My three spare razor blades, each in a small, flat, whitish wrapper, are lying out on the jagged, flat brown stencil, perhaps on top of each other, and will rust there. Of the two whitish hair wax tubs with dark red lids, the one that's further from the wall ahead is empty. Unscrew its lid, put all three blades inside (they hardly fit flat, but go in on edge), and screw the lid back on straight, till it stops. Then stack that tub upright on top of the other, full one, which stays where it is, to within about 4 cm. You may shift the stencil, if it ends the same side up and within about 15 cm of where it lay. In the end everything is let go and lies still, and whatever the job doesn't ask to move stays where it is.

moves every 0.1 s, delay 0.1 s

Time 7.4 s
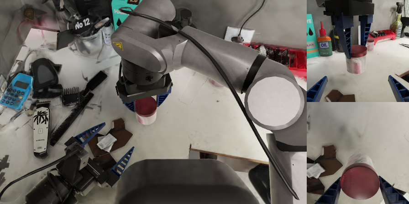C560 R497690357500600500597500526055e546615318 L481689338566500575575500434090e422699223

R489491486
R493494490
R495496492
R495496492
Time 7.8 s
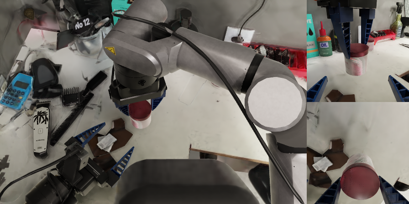C560 R493687353500600500597500526055e545613317 L481689338566500575575500434090e422699223

R495496493e495492495
R495497494e495492495
R498497497
R497498496
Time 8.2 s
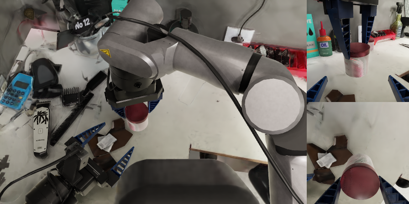C560 R492685350500600500597500526055e544610316 L481689338566500575575500434090e422699223

R497498496
R496498495
R497498496
R498499497
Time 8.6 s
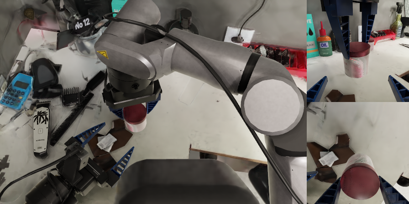C560 R490684349500600500597500526055e544610315 L481689338566500575575500434090e422699223

R500500498
R500500498
hold
hold
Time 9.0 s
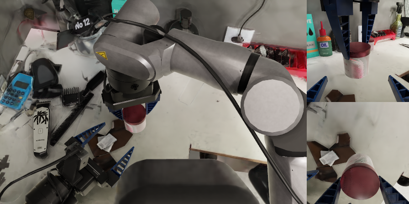C560 R490685349500600500597500526055e543609315 L481689338566500575575500434090e422699223

hold
L506501508500500500491
L512503516500500500491
L516502519501500500490
L515501517501500500494
L512500514e500507518
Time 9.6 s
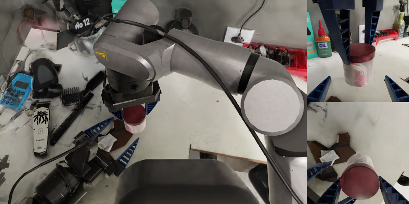C560 R490684349500600500597500526055e543609315 L486690345566501576576500434078e424703229

L510501511500501500494e496504516
L509502509500501501494
L507501508
L506500506
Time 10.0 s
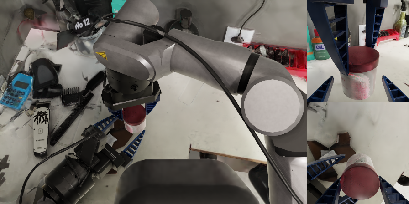C560 R490684349500600500597500526055e543609315 L490691349566501575575500434071e425705235

L504500505e494500508
L504500505e491499507
L503500503
L501500501501500500460
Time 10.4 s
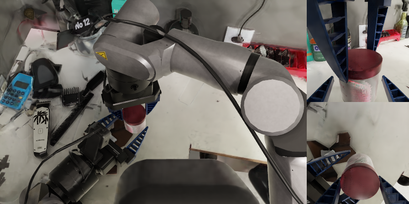C560 R490684349500600500597500526055e543609315 L491691351566501575575500434071e424706238

L500500500501500500460
L500501499500500500460
L499501500500500500460
L499500500500500500460
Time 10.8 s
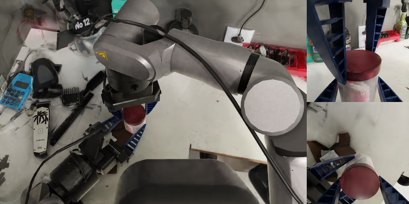C560 R490684349500600500597500526055e544609315 L492691351566500575575500434053e424706238

L499500500500500501460
R500500500500490500490 L499500501
R500500501500480500490 L500500501
R501501500500464500490
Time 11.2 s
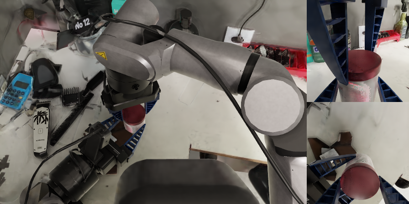C560 R490684349500600500591500540055e544610316 L491690351566500575575500434053e424706238

R501501500500450500490
R500501500499447500490
R500501500499447500490 Le493498501
R500501500500453500490 Le493497501
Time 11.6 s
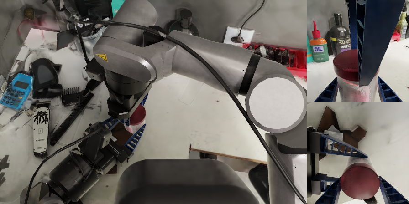C560 R491684349500600500543500590055e545612317 L491691351566500575575500434053e423706239

R499501500500459500490
R499501499499472500490
R499501499499484500490
R499499499499493500490
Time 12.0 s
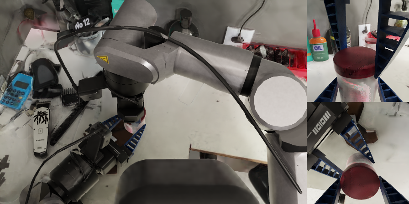C560 R491684349500600500492500600055e546613318 L491691351566501575575500434053e422705239

R499498499
hold
Re500495498
Re500495498
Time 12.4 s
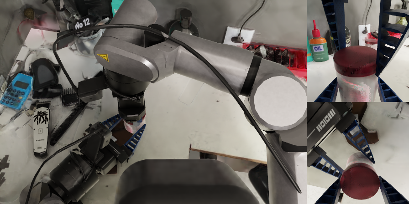C560 R491684349500600500489500599055e545614318 L492691351566501575575500434053e422705239

hold
hold
hold
R500490500
R501480500
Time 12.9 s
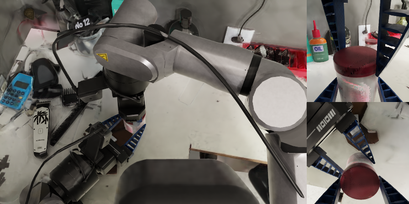C560 R491683349500600500489501599055e546612317 L492691351566500575575500434053e422705239

R512484503501507500490
R524494510502515500490
R531500511501518500490
R532503510500519500490
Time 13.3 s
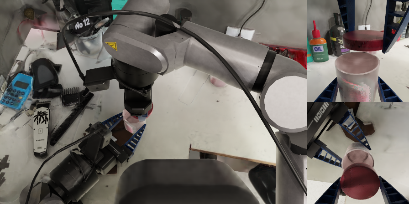C560 R496678351500600500502500600055e549609316 L492691351566500575575500434053e422705239

R531506510500519500490
R530508510500519500490
R529511509500519499490
R527514508500519499490
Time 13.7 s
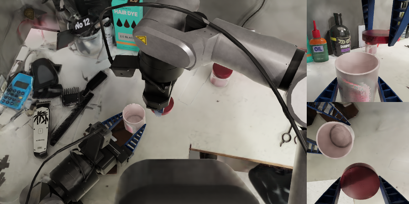C560 R510681354500600500534500594055e560609316 L492691351566500575575500434053e422705239

R525522508500516500490
R524528508500513500490
R522528505500512499490
R519529504500512499490
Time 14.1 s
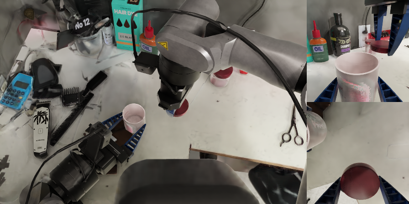C560 R518691357500600500553500585055e566611316 L492691351566500575575500434053e422705239

R517531505500511500490
R515530504500511500490
R511522502500508499490e509515504
R508518501500504499490e507515504
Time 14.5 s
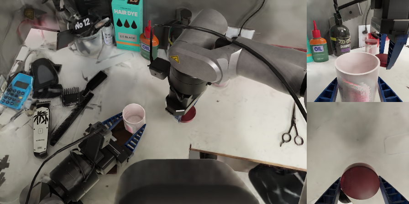C560 R523702359500600501565499576055e569616318 L492691351566500575575500434053e422705239

R504517500
R504516501
R504513501500502500490
R504511500
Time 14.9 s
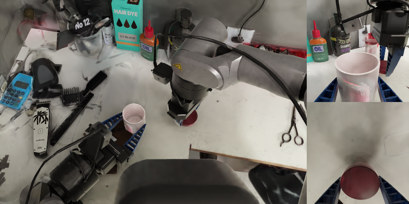C560 R524707359500600500566500575055e571620319 L492691351566500575575500434053e422705239

R504509501
R503507501
R502506501
R502506501
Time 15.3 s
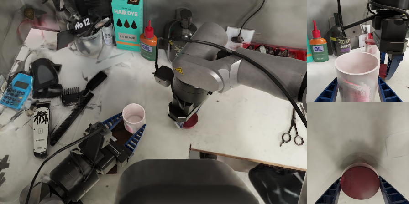C560 R525710359500600500567500575055e571621319 L492691351566500575575500434053e422705239

R502506501
R502506501
R502505501
R502503501
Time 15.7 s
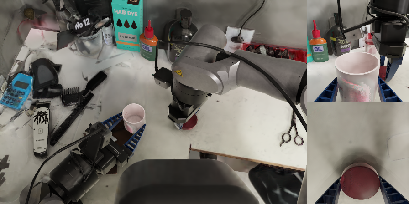C560 R525712359500600500567500575055e571622319 L492691351566500575575500434053e422705239

R502501501
R502501501
R502501501
hold
hold
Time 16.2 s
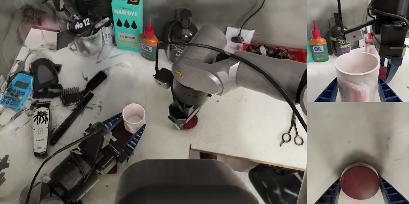C560 R525712359500600500567500574055e571622319 L492691351566500575575500434053e422705239

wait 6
R500501500
hold
R500501500499500500516
R500501500499500500516
R500501499500500500512
hold
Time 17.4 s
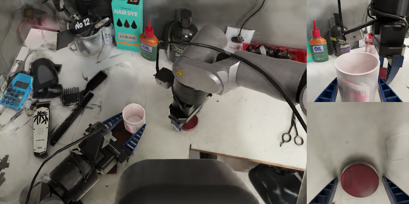C560 R525713359500600500567500574069e571622320 L492691351566500575575500434053e422705239

hold
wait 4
R500501501
hold
R500500500
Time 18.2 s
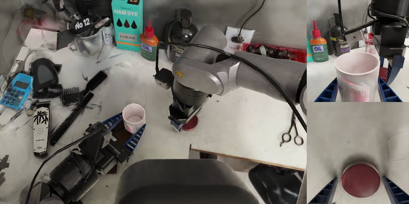C560 R525713359500600500567500574069e571622319 L492691351566500575575500434053e422705238

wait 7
R499490500500494500500 L487497500500497500490
R498479499500488500500 L475494501500494500490
R491479499500487501500 L468492501500493500490
R486486497500486500500 L465492501500492500490
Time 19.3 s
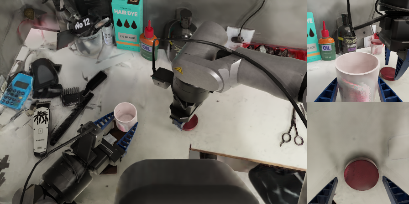C560 R524707358500600500555500583069e570620319 L483689352561501579579500439053e421704236

R488492496500489500500 L472494501500494500490
R484495495500489500495 L473495500501494500490
R480498493500487500495 L467494500501493500490
R481498494500489501500 L472496500500494500490
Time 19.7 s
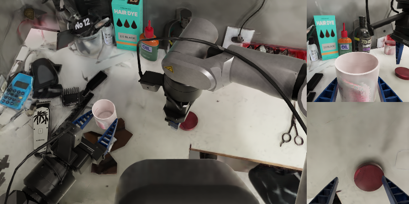C560 R517705356500600499539500592065e567620320 L470687352553500585585500447053e418701231

R482498494500489500495 L472496501500494500490
R478499493500486500500 L467496500500493500490
R481499494501489500500 L472497500500493501490
R483498495501489500500 L473498500500493500490
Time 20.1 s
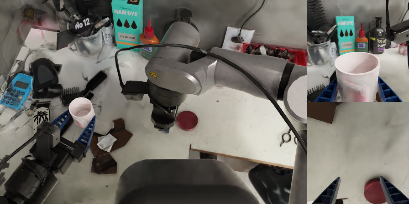C560 R511705354500600499524501597061e562620320 L459686353546500589589500454053e416698227

R479498493500486500500 L467498500500493500490
R481498494500489500500 L471500500500494500490
R482498494500489500493 L471501501500494501490
R479498493500487500493e483496499 L467501501500493501490
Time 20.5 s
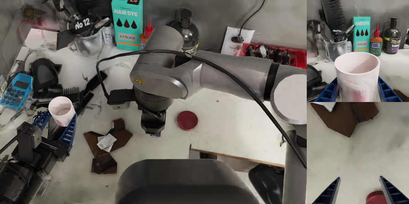C560 R503705352500600500507500600059e557620321 L448685353538500593593499462053e414696224

R481499494500489500500e485496498 L471501500500493501490
R482499495501489500500 L471501500500493500490
R480499494500487500500 L466500500500493500490
R482498494500489500500 L471501500500494500490
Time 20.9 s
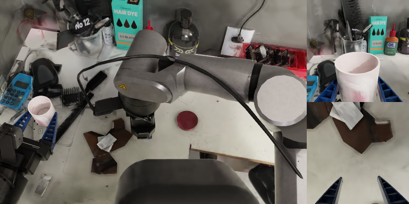C560 R494705348500600499485501599054e550620320 L433685354527500596596500473053e413693221

R480498494500488500493 L473501500500494500490
R475498492500484500493 L470500501500493500490
R471498490500482501493 L480500500500496501490
R472498491501482501500 L493500500
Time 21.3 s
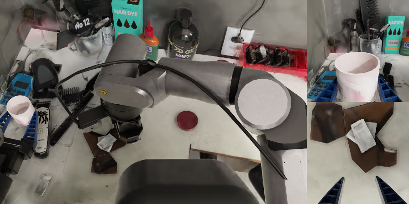C560 R484704345500600499463501593046e542621320 L423685354520500598598500480053e412692220

R483499495501491500500
R486499495500492500500
R484498495500489500500
R483498494500490500500
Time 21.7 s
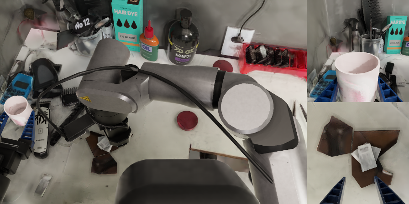C560 R478704343500600500450500587045e537623319 L423685354520500598598500480053e411691219

R489499497500494500500
R491499498500495500493
R491499497500495500493e491496495
R492499497500496500500e491495495
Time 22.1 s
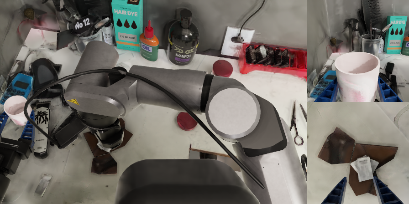C560 R473704342500600499442501581040e532623318 L423685354520500598598500480053e411691219

R494499500501496500500
R494499499501497500500
R495499498500497500500
R495499499500497500500
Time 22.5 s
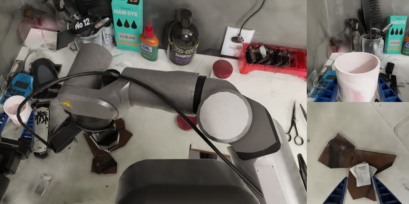C560 R471704341500600500437500578038e529623316 L423685354520500598598500480053e411691219

R495499499500497500500
R496499498
R498499499
hold
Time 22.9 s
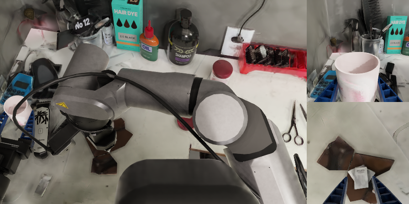C560 R469704340500600500434500575038e528623316 L423685354520500598598500480053e411691219

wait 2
R499504501
R499509501
R500508501
R501508501
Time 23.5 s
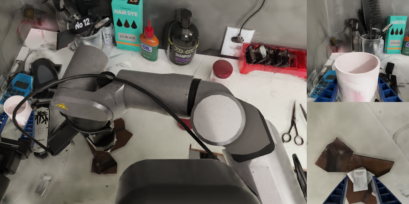C560 R469705341500600500434500575038e527624316 L423685354520500598598500480053e411691219

R500508502
R501508501
R500505501
R500505500
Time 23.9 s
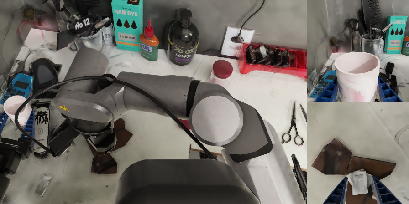C560 R469707341500600500434500576038e527625316 L423685354520500598598500480053e411691219

R500506500
R501505500
R501505500
R500504500
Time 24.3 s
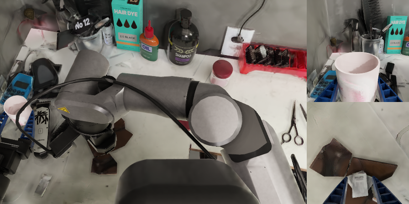C560 R469709341500600500434500575038e527626316 L423685354520500598598500480053e411691219

R500504500
R500503500
R501502501
hold
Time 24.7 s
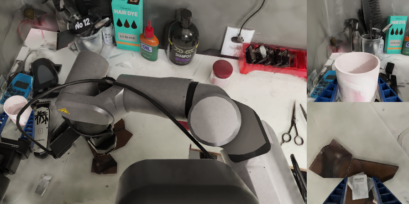C560 R469710341500600500434500575038e527626316 L423685354520500598598500480053e411691219

R501502500500500500462
R500502500500500500462
R500501500500500500478
R501501500500500500480
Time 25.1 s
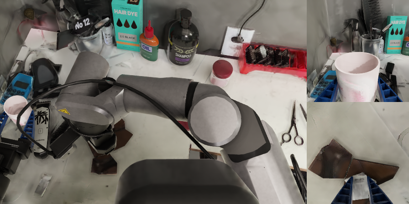C560 R469710341500600500434500575021e527626316 L423685354520500598598500480053e411691219

R501501500500500500480
R500501500500500500480
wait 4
R499490501
R497479501
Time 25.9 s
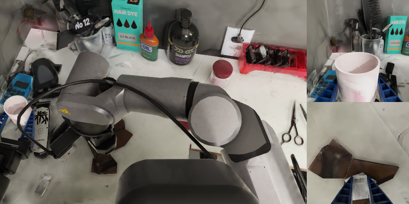C560 R469709341501600499434501575021e528626316 L423685354520500598598500480053e411691219

R488473502498504507490
R482474504495508513490
R481475506494510515490
R480476506494510515490
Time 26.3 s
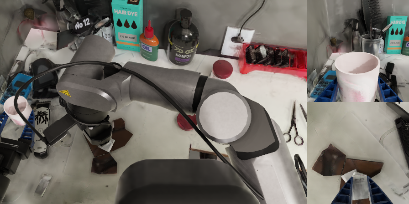C560 R463699342486599495442496581021e530624317 L423685354520500598598500480053e411691219

R479476505494509515490
R479477506494510515490
R479477506494510515490
R479476506494509515490
